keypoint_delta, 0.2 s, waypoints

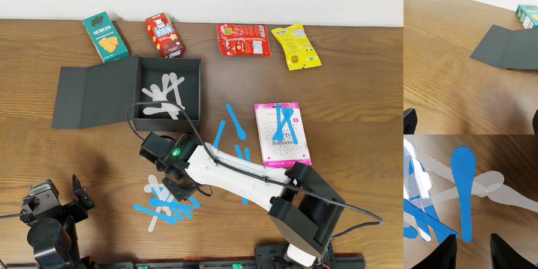R 24 861 174, 5 100 -2, 75 -2 66, 28. L -278 789 150, -34 39 85, 91 -8 40, 90. Camera 924, 6 94 34, 100 -7 0

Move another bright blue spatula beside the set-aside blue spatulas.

R501497493492501498497502505 L500500500
